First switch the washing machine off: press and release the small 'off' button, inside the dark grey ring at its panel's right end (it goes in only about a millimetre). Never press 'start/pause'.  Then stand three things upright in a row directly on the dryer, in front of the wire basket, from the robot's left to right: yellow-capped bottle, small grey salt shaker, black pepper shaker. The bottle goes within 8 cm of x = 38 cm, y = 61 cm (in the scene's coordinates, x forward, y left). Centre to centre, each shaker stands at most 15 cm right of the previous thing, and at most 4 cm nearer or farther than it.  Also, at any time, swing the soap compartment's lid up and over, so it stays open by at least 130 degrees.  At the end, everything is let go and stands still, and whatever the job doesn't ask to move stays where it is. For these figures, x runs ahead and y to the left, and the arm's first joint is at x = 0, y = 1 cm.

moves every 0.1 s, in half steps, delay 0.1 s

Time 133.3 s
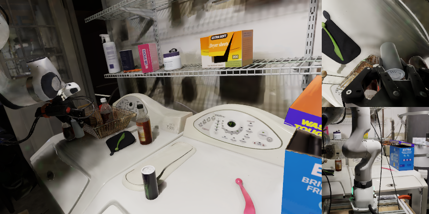C518 R389577454504593536401500511042e389454336

R431490565494486501490
R435512563493486499490
R440532560493488499490
R452544551494490501490
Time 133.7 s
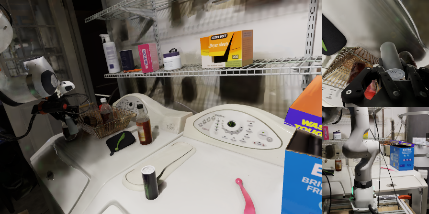C518 R378576463501593536400500503042e389456342

R474556536494494501490
R493558525
R504544518
R506536515
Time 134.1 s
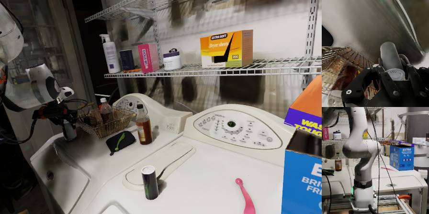C518 R372584466499594534400500499042e391460350

R504528514
R504522511
R504518511
R504516511
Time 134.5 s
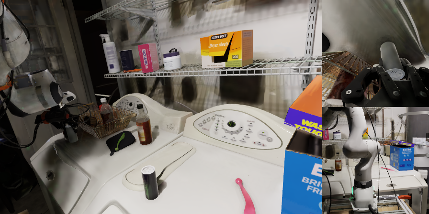C518 R373589467499594534400499498042e392462354

R504512511
R504512511
R504512511
R504510511
